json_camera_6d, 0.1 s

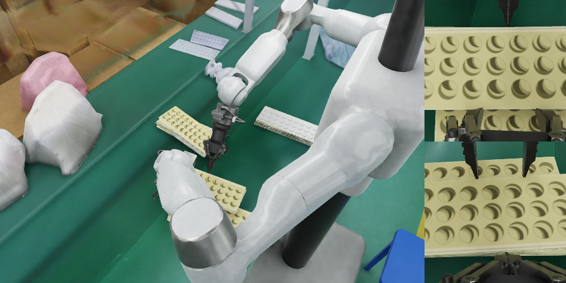R -13 111 1126, -25 93 28, -90 -33 28, 0. L -59 187 1054, 13 38 92, 91 32 -27, 63. Camera 1031, 0 -65 -76
{"right": {"position": [-0.013, 0.111, 1.126], "rotation": [-0.351, 0.183, -0.918, -0.902, -0.328, 0.280], "gripper": 0.000}, "left": {"position": [-0.059, 0.187, 1.054], "rotation": [0.396, -0.867, 0.303, 0.909, 0.322, -0.266], "gripper": 0.063}}

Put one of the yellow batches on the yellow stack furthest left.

{"right": {"position": [-0.005, 0.144, 1.089], "rotation": [-0.320, 0.147, -0.936, -0.914, -0.307, 0.265], "gripper": 0.000}, "left": {"position": [-0.042, 0.207, 1.034], "rotation": [0.395, -0.869, 0.298, 0.908, 0.319, -0.273], "gripper": 0.063}}
